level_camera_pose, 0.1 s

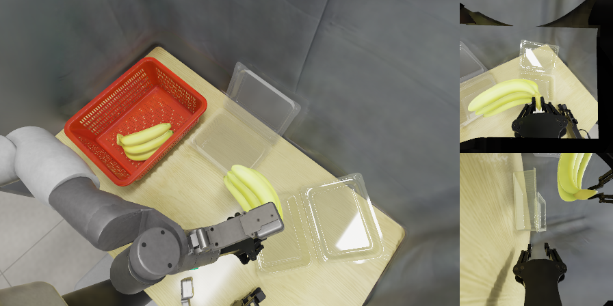R 71 682 -133, 81 2 58, 3 -100 1, 36. L 62 532 6, 68 72 13, 32 -13 -94, 13. Camera 747, 0 95 32, 100 0 0
R518671217581502558503400501036 L515633251568572513532487406013

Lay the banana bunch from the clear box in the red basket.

L504630262566571525549484414000
